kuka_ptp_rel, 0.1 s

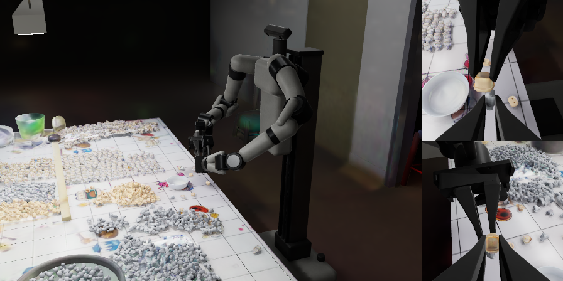R joints -5 39 -43 -127 15 21 -25, 377 112 144, 26 91 -31, 96 -27 -1, 12. L joints -33 63 -58 -90 33 -31 -59, 378 139 114, -5 -90 -43, -99 9 -7, 9. Camera 887 1715 825, -31 -89 -34, -95 33 0

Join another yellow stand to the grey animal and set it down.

R: GRIP(0.0)
L: PTP_REL {A1 -0.07, A2 0.01, A3 -0.03, A4 0.03, A5 0.03, A6 -0.04, A7 -0.03}
L: GRIP(0.0)
